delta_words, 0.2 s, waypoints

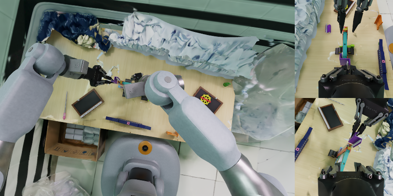R -74 681 109, -37 91 18, -16 -25 95, 36. L -174 710 124, 49 87 -9, -17 0 -98, 8. Camera 987, -1 100 6, 100 1 0

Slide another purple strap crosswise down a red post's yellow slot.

R left 1 tipaway 0 close 1 L down 8 tipaway 0 close 8
